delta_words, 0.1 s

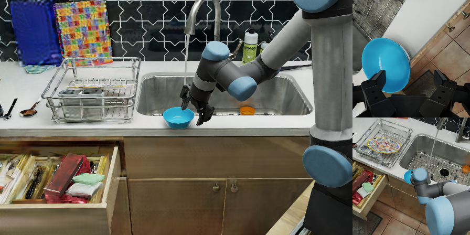R 54 660 1102, -23 94 27, 62 35 -70, 75. Camera 731, 0 52 85, 100 0 0

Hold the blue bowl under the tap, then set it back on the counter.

R right 3 up 11 near 4 tipaway 0 open 1
